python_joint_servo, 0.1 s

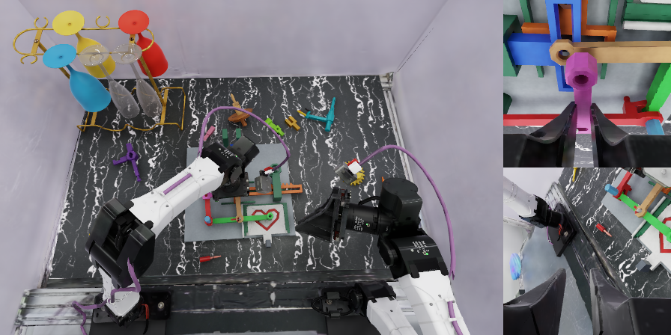R joints 5 49 38 -24 -65 21, 177 -129 234, 26 93 -27, 52 -37 -77, 24. L joints -41 119 93 -62 2 44, 299 70 64, 1 -6 -100, -100 -8 -1, 14. Camera 73 -3 839, 37 -2 -93, -2 -100 1
right.servo_j([0.085, 0.861, 0.668, -0.426, -1.129, 0.359])
right.gripper.move(0.024)
left.servo_j([-0.722, 2.069, 1.627, -1.083, 0.032, 0.772])
left.gripper.move(0.014)

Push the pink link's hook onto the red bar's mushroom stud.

left.servo_j([-0.715, 2.085, 1.644, -1.084, 0.032, 0.772])
left.gripper.move(0.000)
